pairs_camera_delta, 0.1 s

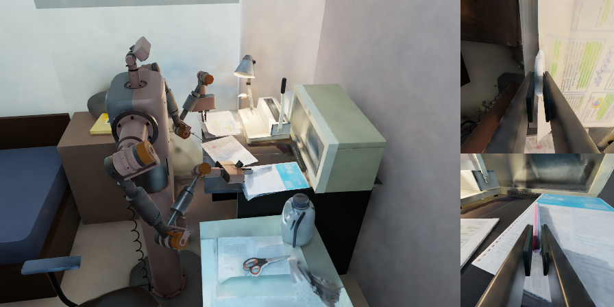R 95 87 1671, 84 0 54, 47 51 -73, 9. L -163 -211 2121, 1 82 58, 96 -16 21, 9. Camera 1071, 0 -83 -56

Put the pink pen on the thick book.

R: position x=+0 y=+3 z=+2 rotation rx=-0.1 ry=+0.0 rz=-0.1 grip=-9 | L: position x=-7 y=+10 z=+4 rotation rx=-0.6 ry=-0.6 rz=+0.8 grip=-9
